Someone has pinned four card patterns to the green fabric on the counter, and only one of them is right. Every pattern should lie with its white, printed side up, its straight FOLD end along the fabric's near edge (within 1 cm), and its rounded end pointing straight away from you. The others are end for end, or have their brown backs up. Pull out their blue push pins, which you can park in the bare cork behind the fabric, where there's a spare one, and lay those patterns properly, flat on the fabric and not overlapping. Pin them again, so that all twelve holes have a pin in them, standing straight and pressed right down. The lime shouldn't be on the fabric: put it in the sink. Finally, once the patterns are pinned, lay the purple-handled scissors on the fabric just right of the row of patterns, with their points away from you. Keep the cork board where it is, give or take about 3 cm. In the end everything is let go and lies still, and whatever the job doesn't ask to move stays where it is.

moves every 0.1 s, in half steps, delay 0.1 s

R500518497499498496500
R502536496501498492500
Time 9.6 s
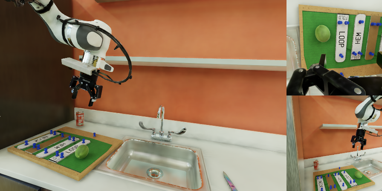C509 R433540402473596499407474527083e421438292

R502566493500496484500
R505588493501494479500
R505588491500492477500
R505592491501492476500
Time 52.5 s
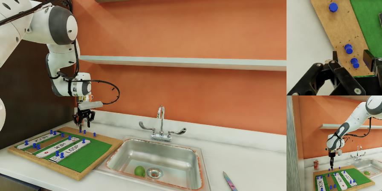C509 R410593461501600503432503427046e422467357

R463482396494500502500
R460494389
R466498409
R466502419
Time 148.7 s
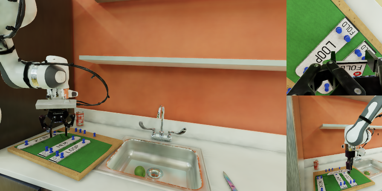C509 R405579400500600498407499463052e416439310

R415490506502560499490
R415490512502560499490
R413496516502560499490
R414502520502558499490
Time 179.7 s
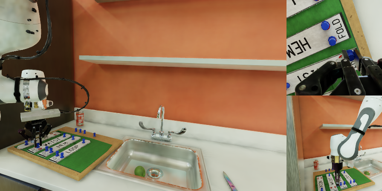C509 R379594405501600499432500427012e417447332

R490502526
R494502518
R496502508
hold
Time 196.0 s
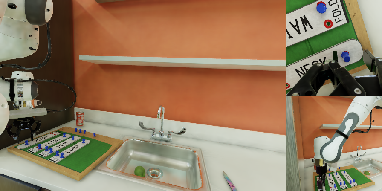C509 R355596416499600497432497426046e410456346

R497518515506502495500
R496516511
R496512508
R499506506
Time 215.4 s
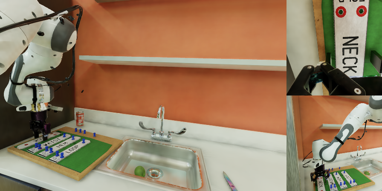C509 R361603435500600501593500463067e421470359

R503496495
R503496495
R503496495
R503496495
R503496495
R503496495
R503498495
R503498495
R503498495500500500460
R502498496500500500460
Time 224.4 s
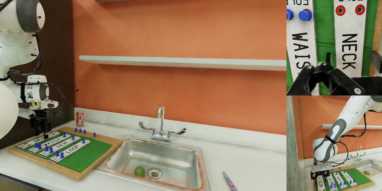C509 R361598436500600501407499536066e401462350

R540436524494464499479
R552460536494452499479
R557486546494444499482
R555502553494440499491
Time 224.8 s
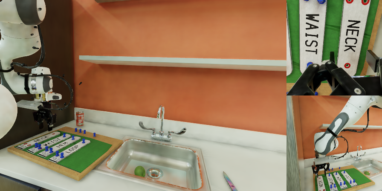C509 R367589440500600502402499521051e405459347

R551508557494440499500
R546512561494438499500
R543514563493438501500
R542514566493438501500
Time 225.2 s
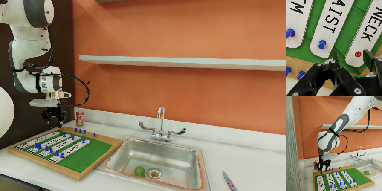C509 R377588447501600503401501489045e410460350

R544514568493438501500
R545514569493438501500
R545516569493438501500
R545516569493438501500
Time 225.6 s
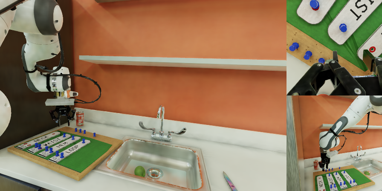C509 R386588455501600502408502461045e414464354

R544516568494438502500
R542516569494440502500
R526516551494456502500
R517524543494464502500
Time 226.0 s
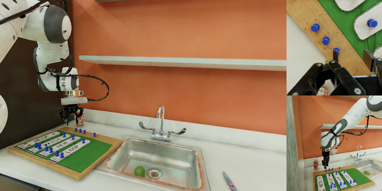C509 R393588462501600502420502440045e418468358

R510532535494468502500
R503542526494476502500
R498548520494484502500
R496548514494488502500
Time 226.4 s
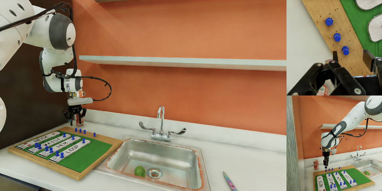C509 R396592466501600501429502430045e419472361

R493542513497492502500
R491536515497492502500
R492532516500494503500
R491530517500494503500
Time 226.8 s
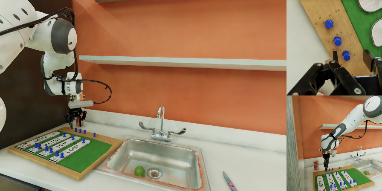C509 R396596465502600500430501429045e420474363

R491532517500494503500
R492532519
R491528520
R492524522
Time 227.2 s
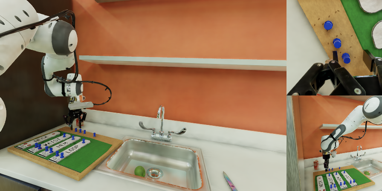C509 R396598465502600499430500428045e420475363

R492520522
R491518520
R492516519
R492516519
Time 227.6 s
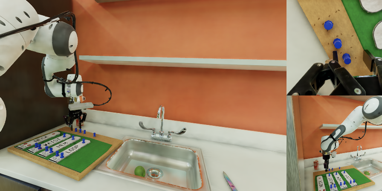C509 R396598465501600499430500428045e420476364

R492516516
R493514513
R493508508
R495502504
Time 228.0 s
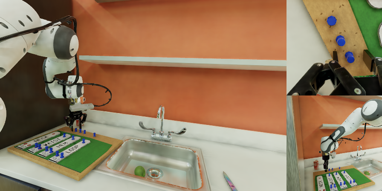C509 R395600467501600500432500427045e420478365

R497496500
R499494498
R499494496
R501496494
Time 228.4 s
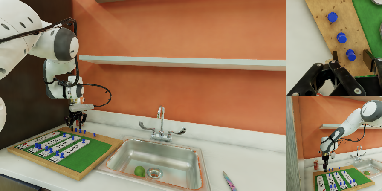C509 R394601468500600500432500427045e419479366

R502496493
R502496493
R502496493
R502496493
R502496493
R502496493500502500460
R502496493500502500460
R502498493500502500460
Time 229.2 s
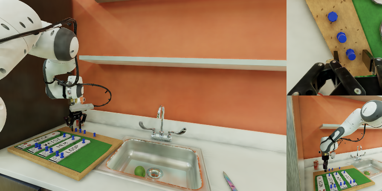C509 R394600468500600500432500427038e419479366

R502498493500502500466
R502500496500502500475
R502500499500500500483
R500502500500500500487
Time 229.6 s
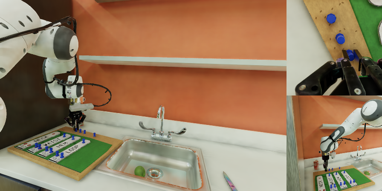C509 R395600468500600500432500427012e419478365

R500502500500500500487
R500502500500500500487
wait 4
R498488501
R498474501
R498458501
R500444500
R500436500
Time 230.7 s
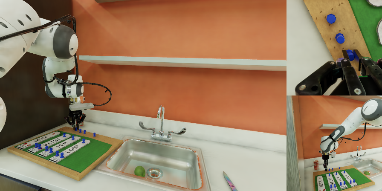C509 R395598468500600500432500427012e419477365

R500432500
R493432491
R482440481
R456458464
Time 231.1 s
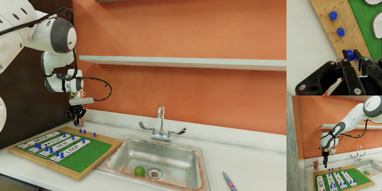C509 R395590469500600502431502428012e419473362

R434474450
R427486443
R419492440
R418494442
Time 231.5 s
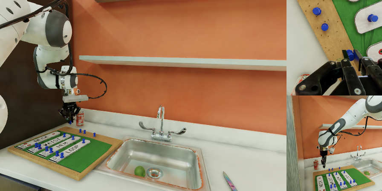C509 R384586462500600500432500427012e416469359

R417494444
R422496450503502500490
R432498457
R444498465
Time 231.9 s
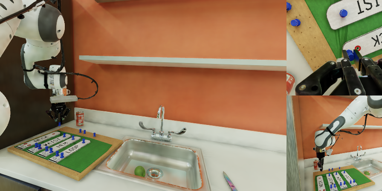C509 R374586455500600499432500427012e412466356

R465510479
R480518491
R490522500
R494518505
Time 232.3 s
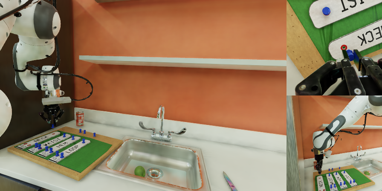C509 R368589450500600499432500427012e410465355

R496518511
R496520514
R497524515
R498524517
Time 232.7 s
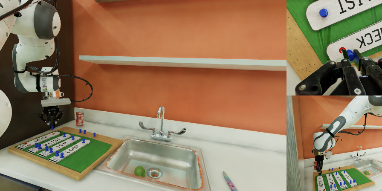C509 R368590449500600499432499427012e410465355

R497524518
R497524518
R497518518
R497514518
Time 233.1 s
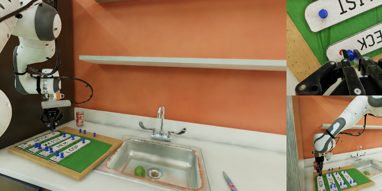C509 R368593449499600499431499427012e410466356

R497510518
R495508519
R495508519
R497508518
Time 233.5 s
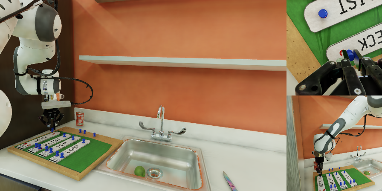C509 R368593449499600499431499427012e410466356

R497506515
R496504514
R496500508
R498498504
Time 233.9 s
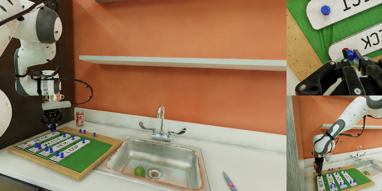C509 R368594451500600501432501427012e410468357

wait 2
R502498496
R501498494
R501500494
R501500494
R501500494
R501500494
R501500494
R500500500
R498502504
R498502504
R498502504
R498502504
R498502504
R498504504
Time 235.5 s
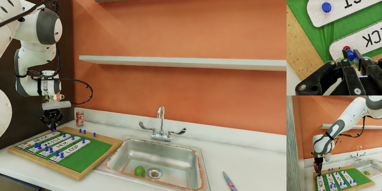C509 R367594451500600501432501427012e410468357

R500504503
R500504503
hold
hold
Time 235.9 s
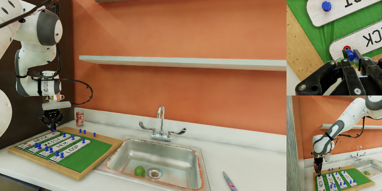C509 R367595452500600501432501427012e410469358

R501502502
hold
hold
R500502500
hold
R500502500
R500504500
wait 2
R501506502
R501508502
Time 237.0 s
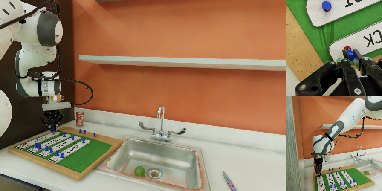C509 R367596452500600500432500427012e410469358

R501514502
R500518503
R500518503
R499518506
